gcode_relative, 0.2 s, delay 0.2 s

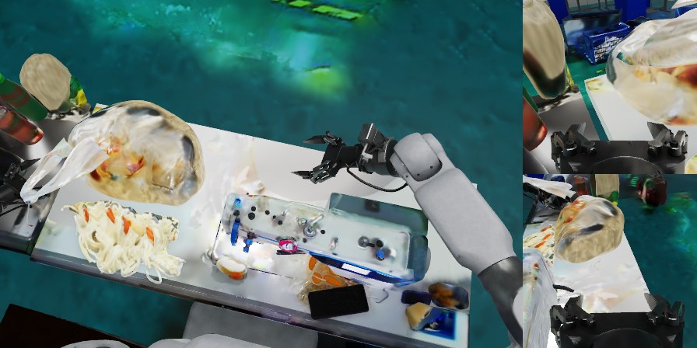R 548 -38 227, 9 78 -62, 99 -14 -4, 88. L 422 637 81, 81 -27 -52, -37 -93 -9, 88. Camera 127 -38 1182, 35 8 -93, 22 -97 0

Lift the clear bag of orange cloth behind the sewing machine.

T1 G91 G1 X5.0 Y47.6 Z-25.5 A-2.9 B-1.3 C1.8 S87.8
T2 G91 G1 X21.5 Y5.2 Z-7.7 A0.6 B-0.6 C-0.4 S87.8
